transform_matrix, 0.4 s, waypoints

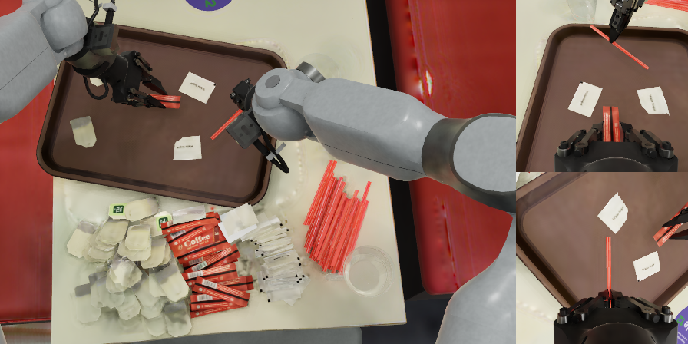R 572 25 54, 31 23 -92, 58 73 37, 5. L 580 174 42, -2 -49 -87, -100 2 1, 25. Camera 115 -34 1260, 27 2 -96, 8 -100 0
right matrix: -0.754 0.578 0.312 0.572 0.650 0.725 0.228 0.025 -0.094 0.375 -0.922 0.054; gripper: 0.005
left matrix: -0.013 -1.000 -0.017 0.580 -0.872 0.020 -0.488 0.174 0.489 0.009 -0.872 0.042; gripper: 0.025

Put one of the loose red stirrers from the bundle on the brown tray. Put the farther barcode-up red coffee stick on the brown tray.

right matrix: -0.729 0.593 0.342 0.593 0.677 0.696 0.238 0.033 -0.097 0.405 -0.909 0.039; gripper: 0.000
left matrix: -0.025 -1.000 -0.014 0.611 -0.868 0.029 -0.495 0.188 0.496 -0.001 -0.869 0.033; gripper: 0.017
